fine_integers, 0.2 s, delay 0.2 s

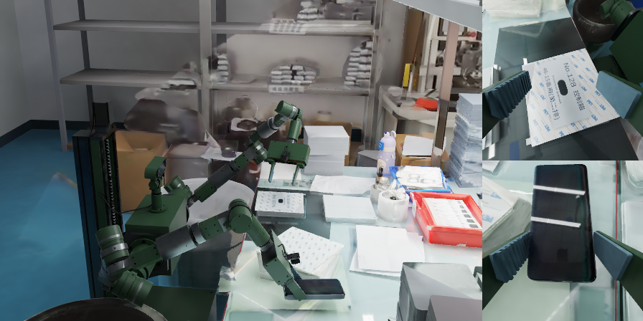R 620 -536 63, 56 9 -82, 16 -99 0, 75. L 543 107 108, -17 -65 -74, -97 26 0, 86. Base. Camera 617 -1776 873, -11 93 -34, 99 12 0
61961,-53597,6268,-29436,-2436,-9147,7477,54269,10657,10773,15162,-19798,5928,8573,0,0,0

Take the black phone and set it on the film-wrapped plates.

62010,-53723,8285,-29437,-2445,-9152,3405,54270,10658,10772,15150,-19809,5937,8600,0,0,0
